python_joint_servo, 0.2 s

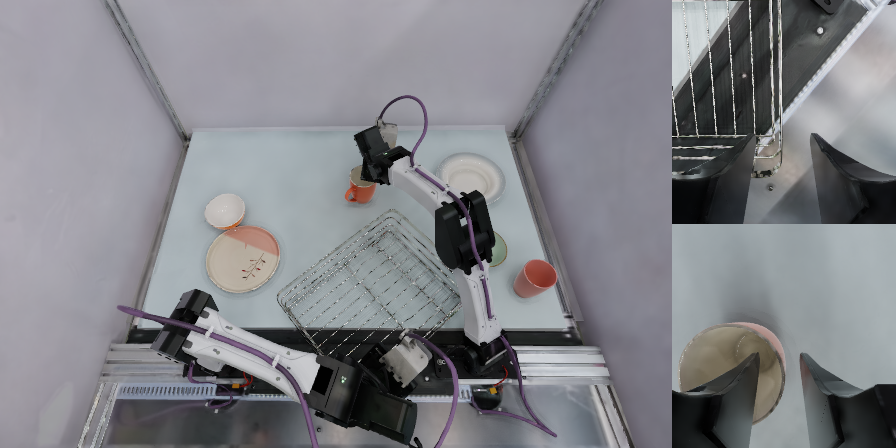R joints 29 128 109 -34 25 31, 506 -81 102, 69 -9 -72, -17 -99 -3, 34. L joints -111 96 85 -58 -32 -54, -66 -58 168, 40 -47 -79, -77 -64 -1, 46. Camera -176 11 955, 52 2 -86, 1 -100 -2
right.servo_j([0.509, 2.228, 1.903, -0.598, 0.428, 0.549])
right.gripper.move(0.034)
left.servo_j([-1.934, 1.683, 1.488, -1.012, -0.553, -0.947])
left.gripper.move(0.046)

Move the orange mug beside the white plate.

right.servo_j([0.508, 2.222, 1.890, -0.584, 0.431, 0.547])
right.gripper.move(0.000)
